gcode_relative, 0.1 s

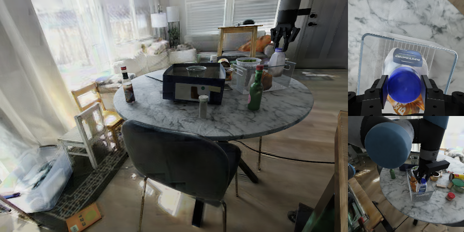R 437 -415 193, 0 0 -100, -87 48 0, 37. Camera 277 586 334, 58 -66 -49, -77 -63 -7

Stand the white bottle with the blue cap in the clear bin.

G91 G1 X0.1 Y-0.1 Z-4.6 A0.0 B0.0 C0.0 S0.0
